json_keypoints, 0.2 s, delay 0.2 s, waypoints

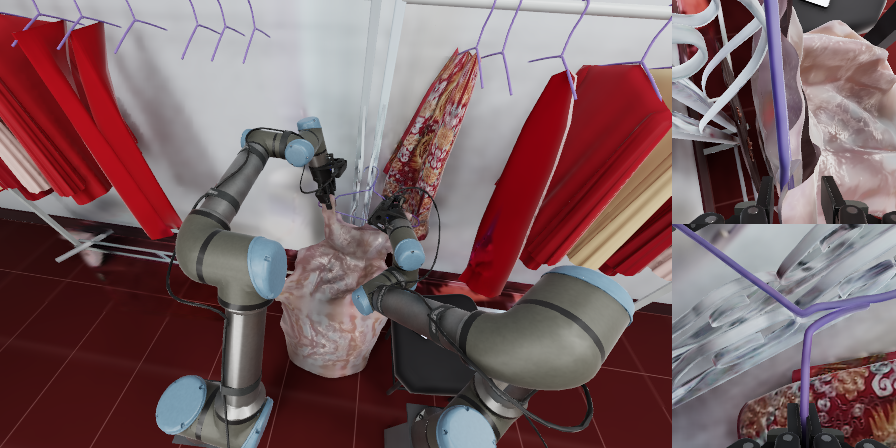R 644 -156 963, 97 14 -21, 25 -48 84, 6. L 660 49 899, -19 -28 -94, -96 26 11, 35. Camera -51 -17 1587, 66 4 -75, 9 -100 3
{"right": {"points": [527.8, -172.8, 987.4, 640.9, -149.8, 951.8, 647.3, -162.3, 973.8]}, "left": {"points": [682.6, 82.1, 1012.5, 633.9, 55.8, 902.5, 686.6, 41.4, 896.4]}}

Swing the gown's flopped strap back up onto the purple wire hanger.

{"right": {"points": [527.8, -172.7, 986.8, 641.7, -150.9, 954.1, 646.6, -160.4, 971.0]}, "left": {"points": [682.8, 79.5, 1011.6, 651.2, 49.9, 899.2, 670.4, 44.7, 897.0]}}
